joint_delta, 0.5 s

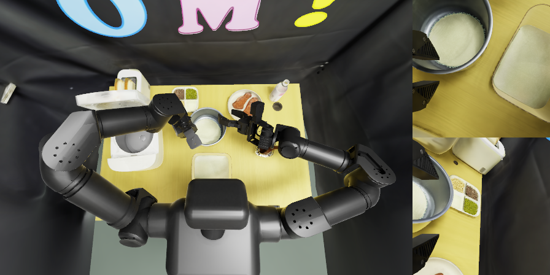R joints -71 -75 89 -138 -112 7 -28, 429 -66 184, 55 61 -58, 41 -79 -44, 83. L joints 34 154 33 -124 32 0 -48, 336 110 173, 2 -4 -100, -45 89 -5, 33. Camera 152 7 1029, 19 2 -98, 0 -100 -2

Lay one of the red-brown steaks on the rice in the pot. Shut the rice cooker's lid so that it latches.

R497498499499498502498499 L493498502527501490478501
